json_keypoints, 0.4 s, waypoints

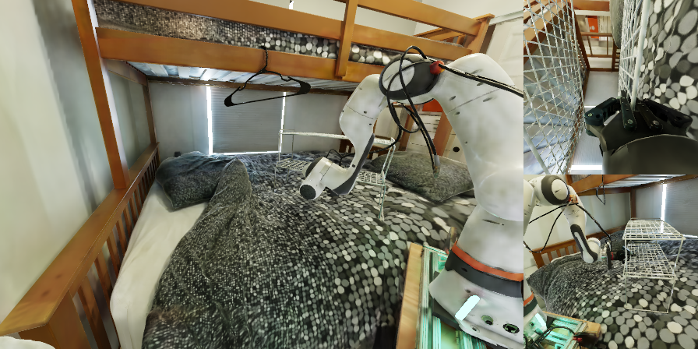R 553 -368 161, 19 -98 -4, 0 4 -100, 6. Camera 169 634 509, 60 -72 -35, -76 -65 3
{"arm": {"points": [530.4, -250.6, 166.0, 553.2, -368.9, 174.5, 553.1, -367.8, 148.1]}}

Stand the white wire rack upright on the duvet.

{"arm": {"points": [528.9, -248.4, 205.0, 552.4, -366.1, 214.6, 552.1, -366.1, 194.6]}}
